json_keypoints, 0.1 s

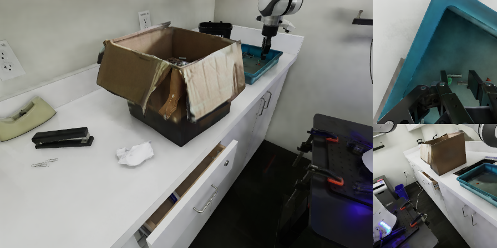R 499 -509 34, 0 1 -100, -25 97 1, 34. Camera 398 623 439, 35 -68 -64, -89 -45 -1
{"arm": {"points": [499.1, -510.1, 154.4, 505.9, -535.5, 34.3, 492.3, -483.3, 34.5]}}

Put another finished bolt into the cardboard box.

{"arm": {"points": [498.5, -509.4, 151.8, 505.5, -534.6, 31.6, 491.5, -482.8, 32.0]}}
